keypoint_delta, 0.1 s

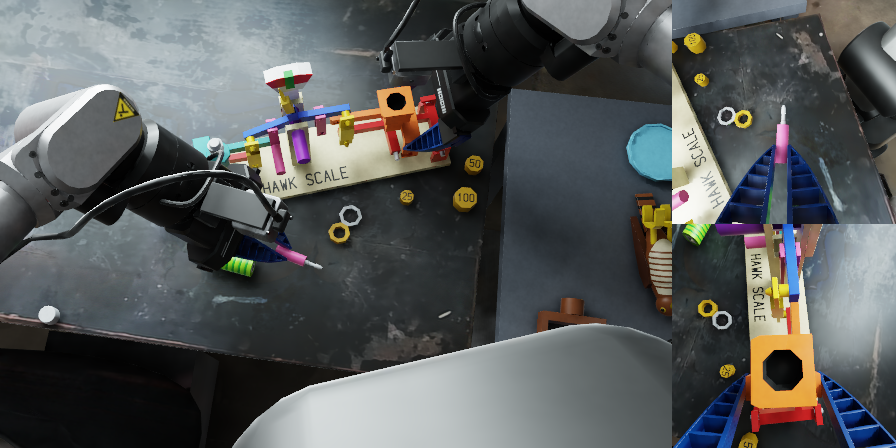R 92 791 374, -50 86 -7, -15 0 99, 68. L -70 794 207, 60 77 -22, -34 0 -94, 11. Camera 869, 0 96 29, 100 0 0

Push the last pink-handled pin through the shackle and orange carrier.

R500500500494500540507501459 L497504499520492522508493503
